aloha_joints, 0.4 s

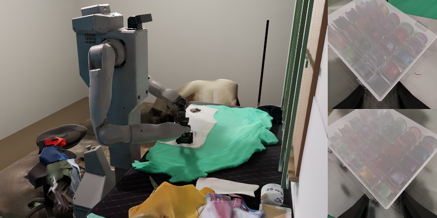R joints -12 -29 43 95 8 -10 69, 396 31 28, -24 72 -65, 95 30 -1, 40. L joints -23 42 -13 -113 1 15 49, 338 160 31, 22 -73 -65, -95 -30 1, 40. Camera 885 -1651 879, -33 88 -34, 94 35 0
[-0.403, 0.728, -0.231, -1.968, 0.021, 0.267, 0.851, 0.45, -0.216, -0.506, 0.747, 1.650, 0.144, -0.174, 1.213, 0.45]

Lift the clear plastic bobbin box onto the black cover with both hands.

[-0.405, 0.725, -0.224, -1.987, 0.026, 0.285, 0.847, 0.44, -0.223, -0.500, 0.748, 1.661, 0.136, -0.196, 1.224, 0.44]
